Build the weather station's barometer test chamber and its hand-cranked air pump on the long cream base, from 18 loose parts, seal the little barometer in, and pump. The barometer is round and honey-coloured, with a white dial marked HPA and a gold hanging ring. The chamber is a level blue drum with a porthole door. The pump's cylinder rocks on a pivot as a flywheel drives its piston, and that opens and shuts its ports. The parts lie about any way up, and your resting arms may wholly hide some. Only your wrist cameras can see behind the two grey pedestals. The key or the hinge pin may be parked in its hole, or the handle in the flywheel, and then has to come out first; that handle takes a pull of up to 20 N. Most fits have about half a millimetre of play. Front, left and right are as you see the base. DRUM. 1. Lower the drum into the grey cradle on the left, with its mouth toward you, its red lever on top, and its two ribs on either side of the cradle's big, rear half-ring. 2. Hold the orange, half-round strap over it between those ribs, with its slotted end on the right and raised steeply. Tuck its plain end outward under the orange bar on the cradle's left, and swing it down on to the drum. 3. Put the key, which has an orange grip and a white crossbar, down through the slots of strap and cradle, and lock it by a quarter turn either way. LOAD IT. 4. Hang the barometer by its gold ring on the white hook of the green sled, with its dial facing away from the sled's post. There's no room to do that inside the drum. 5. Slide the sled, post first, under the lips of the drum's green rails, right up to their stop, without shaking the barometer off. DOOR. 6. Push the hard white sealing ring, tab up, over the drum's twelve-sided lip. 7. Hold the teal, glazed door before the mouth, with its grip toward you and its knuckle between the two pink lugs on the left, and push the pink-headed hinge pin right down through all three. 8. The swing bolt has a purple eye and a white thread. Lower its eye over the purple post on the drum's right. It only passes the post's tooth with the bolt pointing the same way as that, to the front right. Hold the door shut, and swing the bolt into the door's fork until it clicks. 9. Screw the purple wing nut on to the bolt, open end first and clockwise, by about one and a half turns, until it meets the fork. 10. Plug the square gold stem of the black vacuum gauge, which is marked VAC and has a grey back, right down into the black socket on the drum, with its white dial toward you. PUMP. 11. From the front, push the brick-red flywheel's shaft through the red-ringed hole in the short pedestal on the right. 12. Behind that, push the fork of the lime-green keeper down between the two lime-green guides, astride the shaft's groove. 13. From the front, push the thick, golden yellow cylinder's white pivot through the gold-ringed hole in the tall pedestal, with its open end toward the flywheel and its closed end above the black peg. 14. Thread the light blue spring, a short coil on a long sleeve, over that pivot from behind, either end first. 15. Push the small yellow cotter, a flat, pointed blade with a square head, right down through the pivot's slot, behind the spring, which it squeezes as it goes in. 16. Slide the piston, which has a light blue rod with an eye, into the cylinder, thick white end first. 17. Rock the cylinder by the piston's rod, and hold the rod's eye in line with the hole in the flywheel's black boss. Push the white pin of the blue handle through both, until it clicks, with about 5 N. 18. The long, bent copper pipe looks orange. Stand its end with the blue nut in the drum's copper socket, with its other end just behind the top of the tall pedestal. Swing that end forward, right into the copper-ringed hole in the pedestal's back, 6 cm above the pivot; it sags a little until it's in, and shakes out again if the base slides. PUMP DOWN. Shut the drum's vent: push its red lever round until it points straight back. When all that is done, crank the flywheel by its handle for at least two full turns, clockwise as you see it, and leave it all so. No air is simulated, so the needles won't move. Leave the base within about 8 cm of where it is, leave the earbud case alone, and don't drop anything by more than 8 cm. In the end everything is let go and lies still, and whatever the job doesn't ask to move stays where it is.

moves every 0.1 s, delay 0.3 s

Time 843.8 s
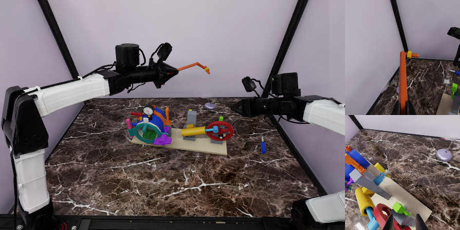C540 R559602384441553561580529552024 L502570404589519541536523410009

R513508459492487505500 L492536495491517508492
R518507452492486507500 L491537496491519507492
R513505462493489507500 L492531496492515506492
R508500459495489510500 L488536495490517505492
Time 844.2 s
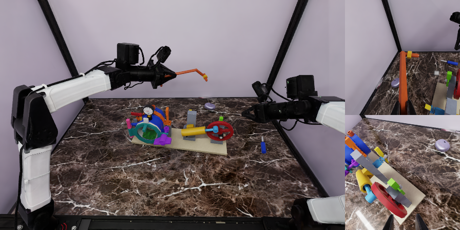C540 R567603377438555556577528558024 L500575407592526530525521405009

R503496457496489513500 L486536492489519503492
R504494457496491514500 L486533492490519502492
R501494468496493513500 L483534492489518500492
R493498478494493511500 L483532490489517499492
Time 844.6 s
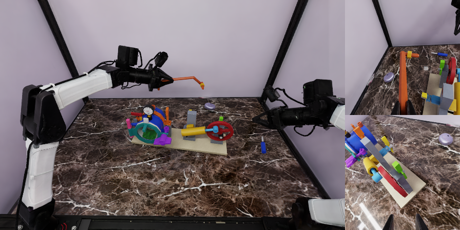C540 R574602368433553552572529563024 L497582409594530517512516402009

R490502485493494510500 L486526487489517498492
R492502489493496509500 L489519487491514498492
R493502491493497508500 L493517486493511499492
R494502492493498508500 L495516484494509499492
